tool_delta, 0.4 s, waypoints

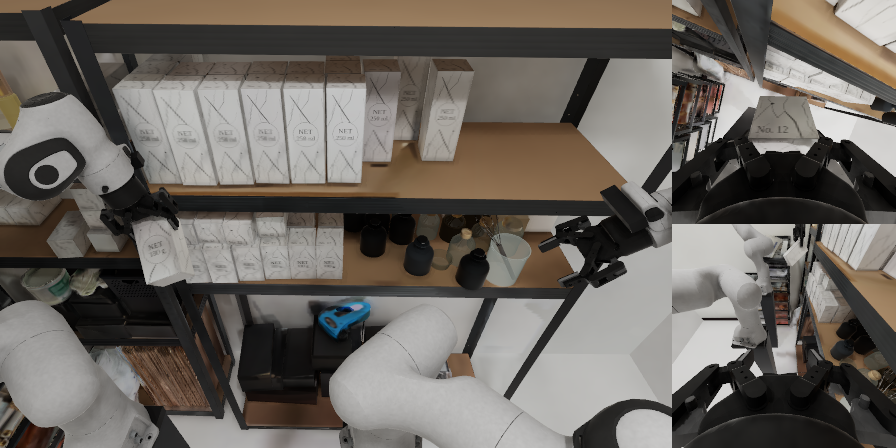R 425 548 502, -77 64 0, 1 1 100, 85. L -397 570 619, 22 97 10, 93 -23 28, 75. Camera 869, 0 66 75, 100 0 0

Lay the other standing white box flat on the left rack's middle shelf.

R500500500500500500500 L550361479504510415480
